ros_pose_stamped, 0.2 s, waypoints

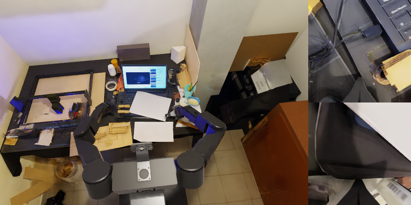R 536 -251 18, 44 10 -89, 87 20 45, 0. L 633 235 23, 47 -28 -84, -57 -82 -5, 0. Camera -161 -49 1335, 52 -3 -85, -9 -100 -3
right_pose: {position: {x: 0.5360, y: -0.2506, z: 0.0178}, orientation: {x: 0.605, y: 0.762, z: 0.180, w: 0.144}}
right_gripper: {position: 0.0000}
left_pose: {position: {x: 0.6331, y: 0.2349, z: 0.0228}, orientation: {x: 0.912, y: -0.296, z: 0.277, w: 0.062}}
left_gripper: {position: 0.0000}

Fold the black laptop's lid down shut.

right_pose: {position: {x: 0.5256, y: -0.2152, z: 0.0217}, orientation: {x: 0.589, y: 0.773, z: 0.202, w: 0.122}}
left_pose: {position: {x: 0.6291, y: 0.2054, z: 0.0255}, orientation: {x: 0.903, y: -0.313, z: 0.281, w: 0.086}}
